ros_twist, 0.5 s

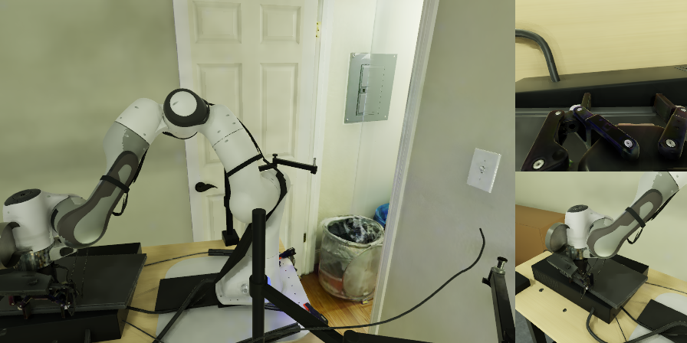R -111 597 5, -3 5 -100, 9 99 5, 83. Camera -817 159 643, 92 -16 -35, -17 -98 0

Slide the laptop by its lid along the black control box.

twist: {linear: {x: 0.016, y: -0.001, z: 0.002}, angular: {x: 0.00, y: 0.02, z: -0.02}}
gripper: {position: 0.084}
